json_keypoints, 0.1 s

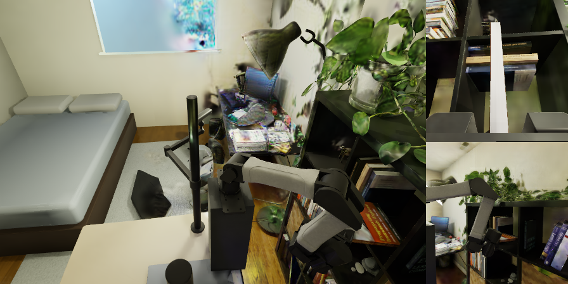R 409 -111 123, 72 69 -7, 10 0 100, 14. Camera -106 -556 838, 7 83 -56, 100 -9 0
{"arm": {"points": [322.3, -193.6, 131.9, 406.9, -110.7, 106.4, 410.3, -110.7, 140.3]}}

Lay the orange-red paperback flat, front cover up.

{"arm": {"points": [368.5, -200.1, 104.3, 449.8, -112.8, 88.2, 451.2, -112.7, 108.2]}}
